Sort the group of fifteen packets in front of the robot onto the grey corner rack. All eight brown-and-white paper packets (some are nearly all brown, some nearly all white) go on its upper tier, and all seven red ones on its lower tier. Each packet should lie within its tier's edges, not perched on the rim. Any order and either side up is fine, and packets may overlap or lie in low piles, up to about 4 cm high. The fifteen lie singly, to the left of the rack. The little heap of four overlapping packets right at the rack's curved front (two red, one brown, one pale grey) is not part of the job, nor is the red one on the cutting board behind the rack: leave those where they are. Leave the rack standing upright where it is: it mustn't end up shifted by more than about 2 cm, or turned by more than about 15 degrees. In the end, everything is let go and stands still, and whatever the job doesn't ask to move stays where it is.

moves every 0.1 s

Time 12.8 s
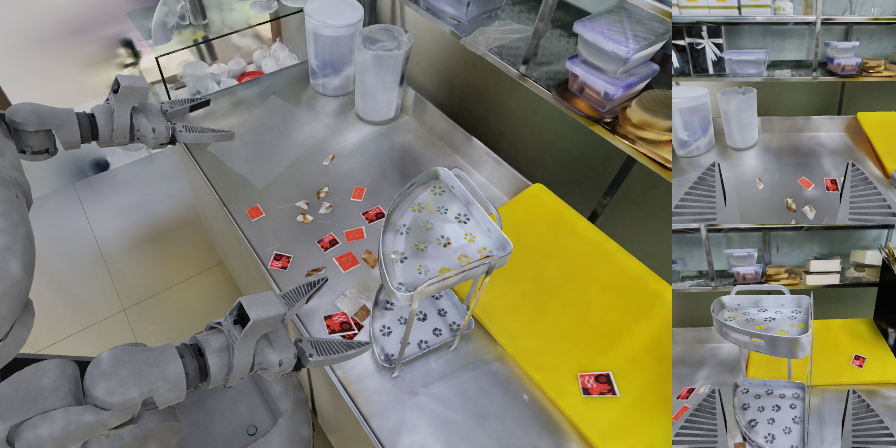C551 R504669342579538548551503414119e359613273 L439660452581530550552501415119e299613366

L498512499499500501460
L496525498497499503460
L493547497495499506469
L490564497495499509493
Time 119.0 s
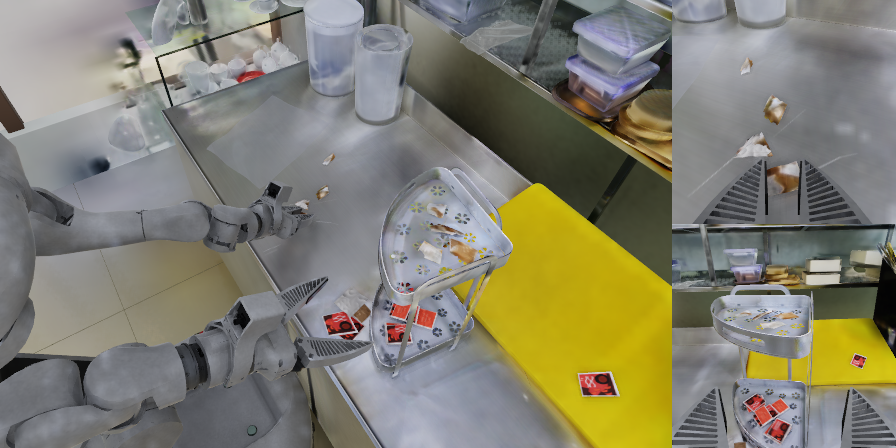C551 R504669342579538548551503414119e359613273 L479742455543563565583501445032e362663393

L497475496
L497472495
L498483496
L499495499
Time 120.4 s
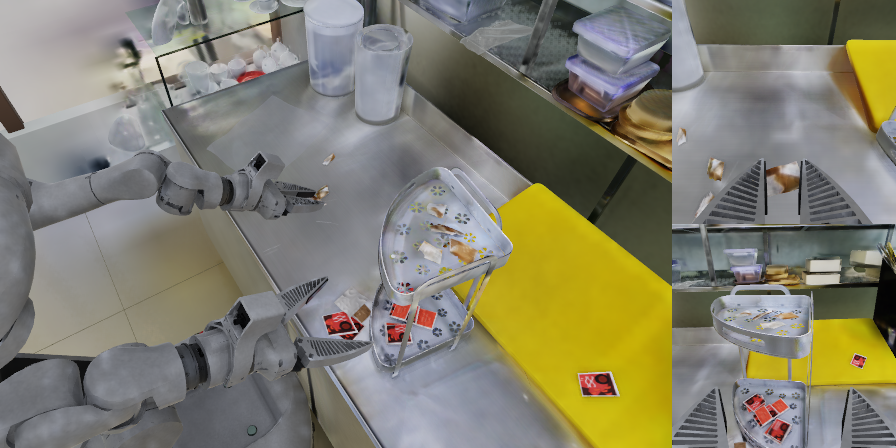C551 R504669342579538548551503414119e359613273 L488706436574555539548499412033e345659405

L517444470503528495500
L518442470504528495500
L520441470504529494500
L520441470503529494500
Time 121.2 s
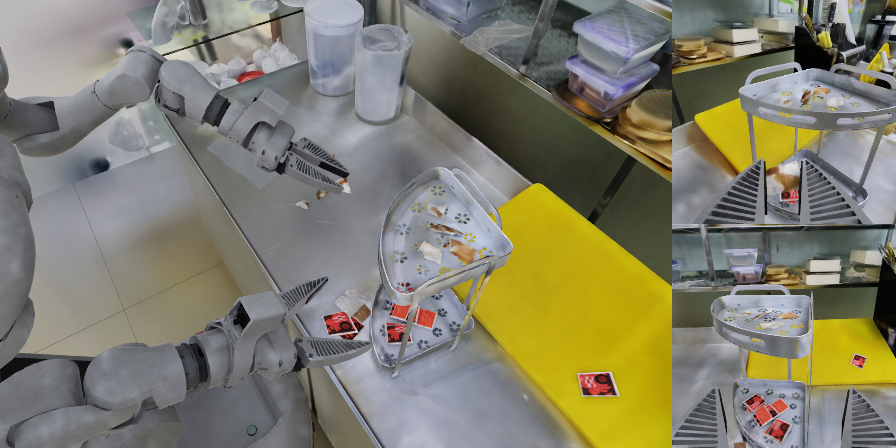C551 R504669342579538548551503414119e359613273 L504662408586541470467499405034e354644444

L531445474500524494500
L541458470501518497500
L549469470502512499500
L556482467503506500500
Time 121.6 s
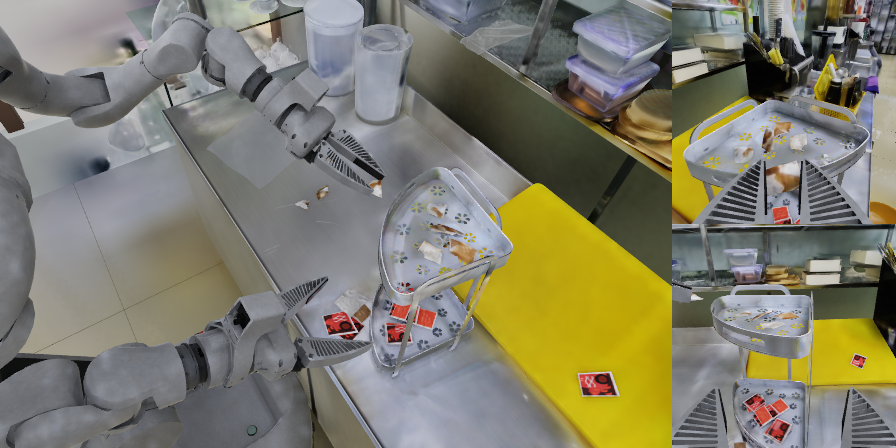C551 R504669342579538548551503414119e359613273 L520651393577541450446499416034e379636454

L561492469503502501500
L560503466504501504500
L560510467505500505500
L554515469505500505500
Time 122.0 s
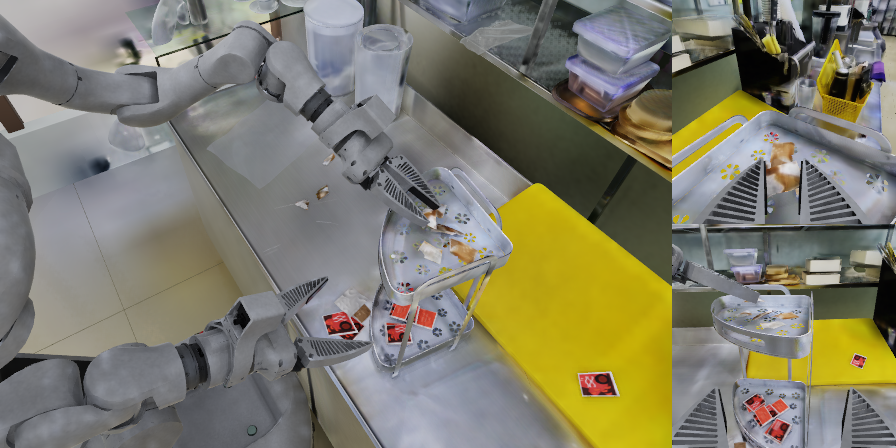C551 R504669342579538548551503414119e359613273 L542657379573549452445500417034e407631448

L549519472505500506500
L537514480503499504500
L527505486502499502500
L514501493501500501514e514488495
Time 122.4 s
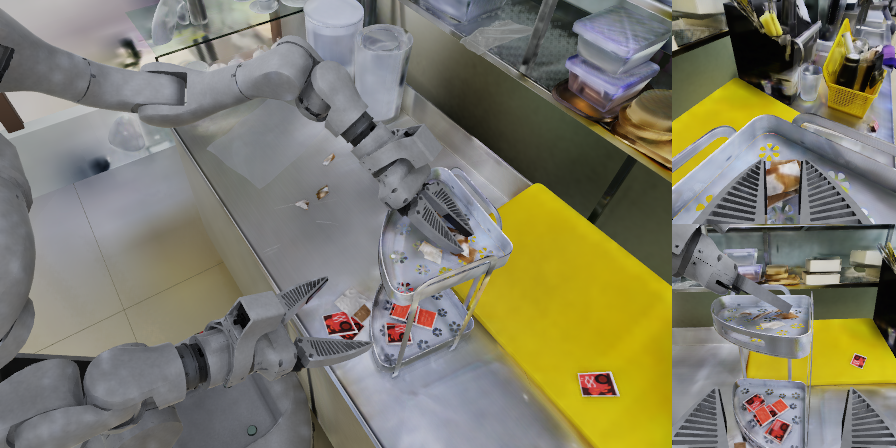C551 R504669342579538548551503414119e359613273 L554663372569556454445500416036e422625440

L506497498501500500510e506492501
L503496502501500499505
L501499501
hold
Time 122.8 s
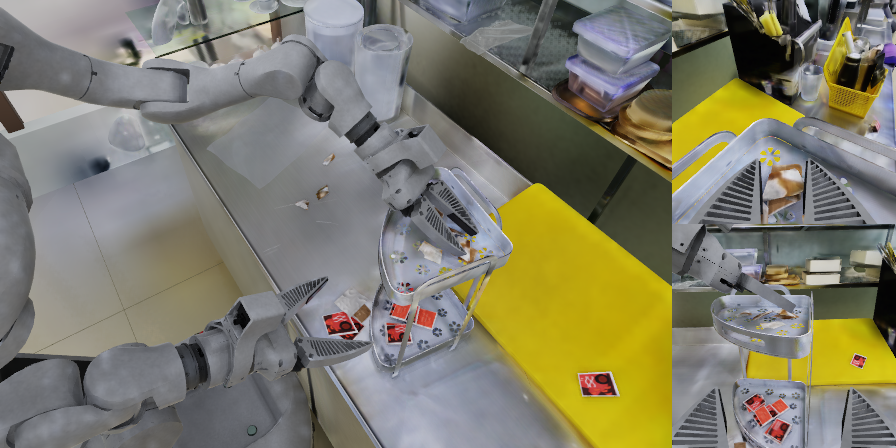C551 R504669342579538548551503414119e359613273 L555663372569556455445501416043e422624441

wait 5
L492494505499500498500
L484488511498500497500
L469480523496499495500
L456474530495500493500
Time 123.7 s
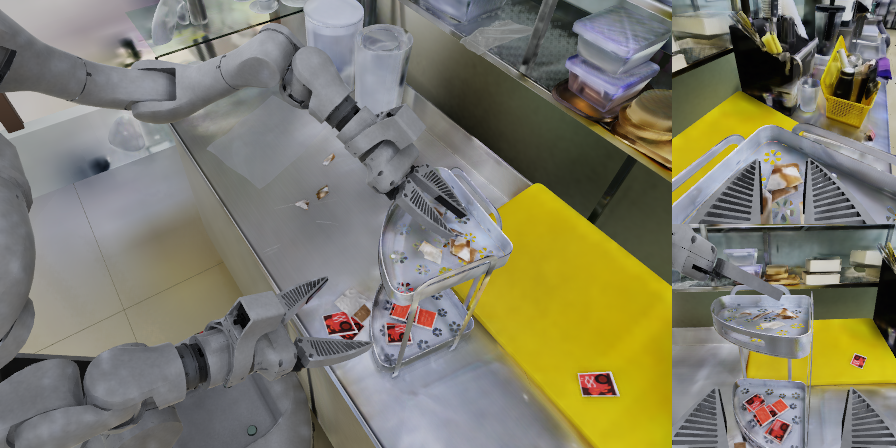C551 R504669342579538548551503414119e359613273 L547654377573549452445501417043e412628447

L446481536495500494500
L443487538496499495500
L441495539497499496500
L439501538498499497500
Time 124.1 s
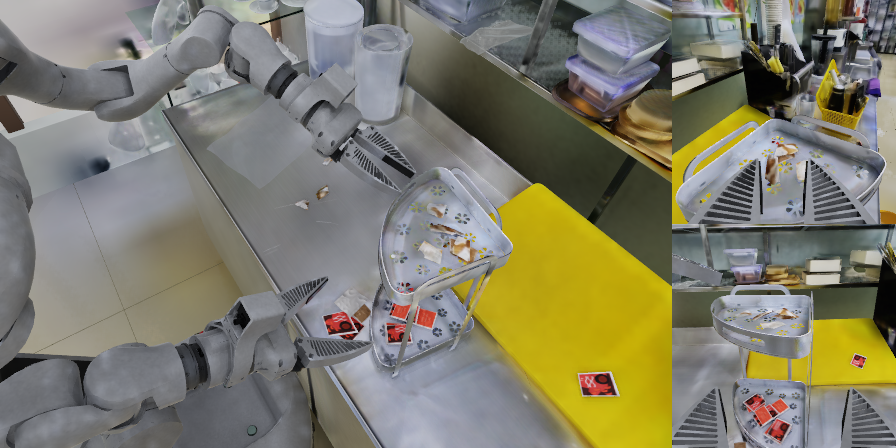C551 R504669342579538548551503414119e359613273 L528646390577540450445501416043e389633455

L446514540499495499500
L452525540500491500500
L462541539500486503500
L471553539500482505500
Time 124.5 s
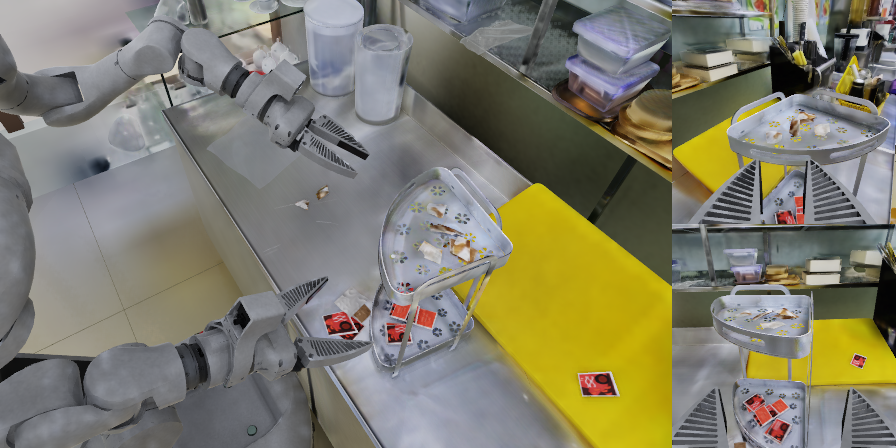C551 R504669342579538548551503414119e359613273 L509654410585538463459501409043e359637453

L478559540501479506500
L481559540501477506500
L483558539500477506500
L483557540499478506500
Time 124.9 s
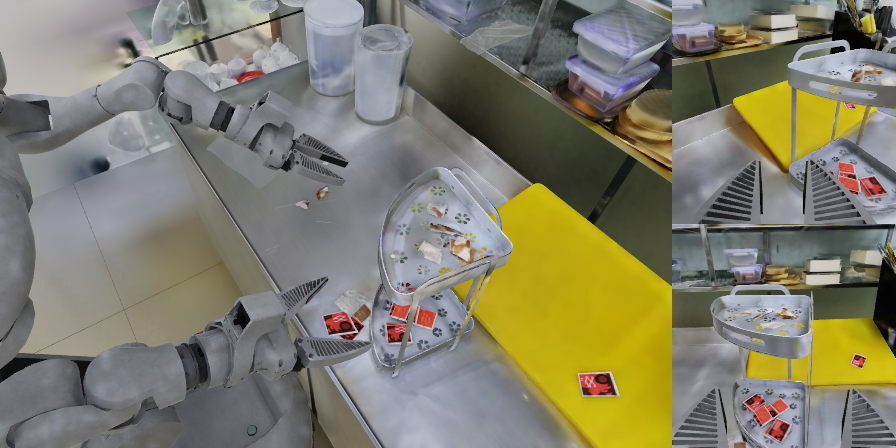C551 R504669342579538548551503414119e359613273 L502676427589545492490501400043e347645441

L484557539499478505500
L484557540499477505500
L484557539498477506500
L485557540498477506500
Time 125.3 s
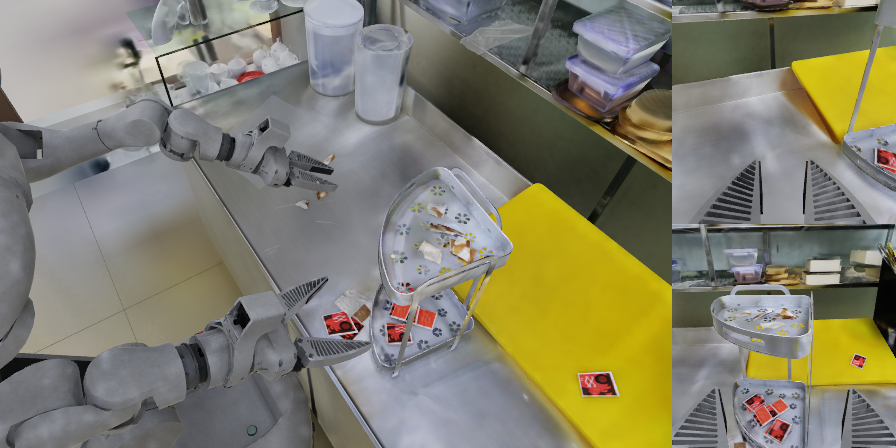C551 R504669342579538548551503414119e359613273 L497696442585551516518501402043e343651430

L485556541498477505500
L485555541497477505500
L485555541497477505500
L487554541497477504500
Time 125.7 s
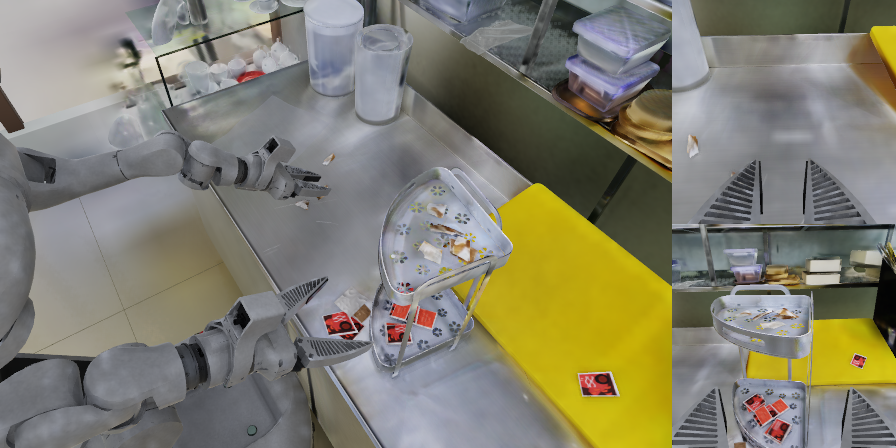C551 R504669342579538548551503414119e359613273 L490721461569558543552501415043e350659416

L489548537497479503500
L490543535497481503500
L492530527498486502500
L495519518499490501500
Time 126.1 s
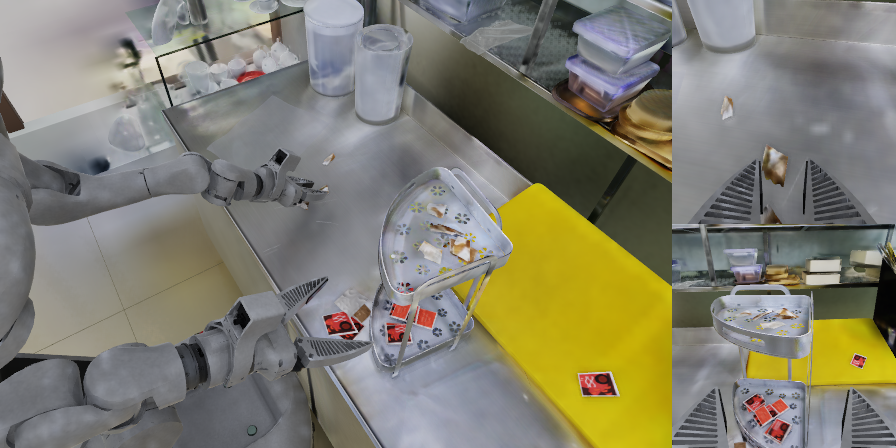C551 R504669342579538548551503414119e359613273 L487737472556563555570500429043e360662411

L497508511500495501500
L498502506
L498500504
L497501503
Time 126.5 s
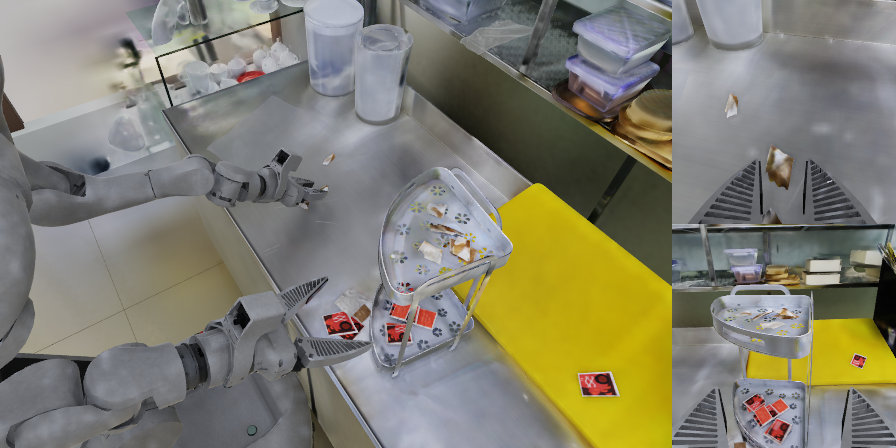C551 R504669342579538548551503414119e359613273 L487738473554563556572500431043e362662410

L497502503
L497501503
L498500502
hold
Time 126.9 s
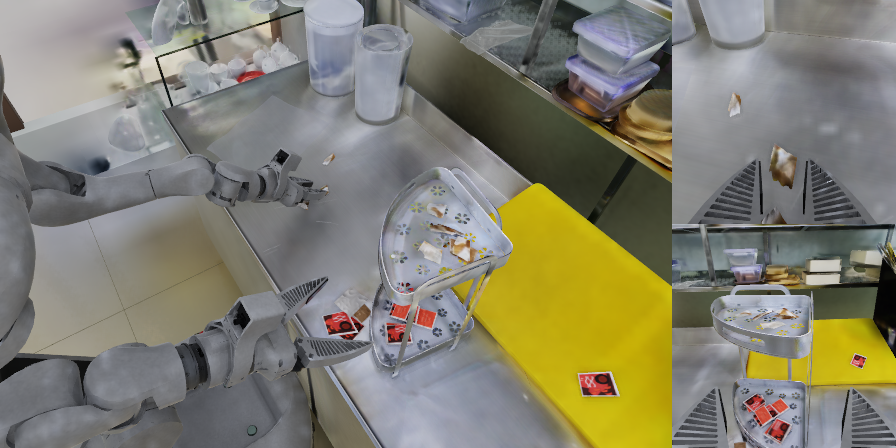C551 R504669342579538548551503414119e359613273 L486738474554563556572500431043e362662411

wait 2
L507506508500506500500
L514512515500512500500
L511511514500508500500
L506507510
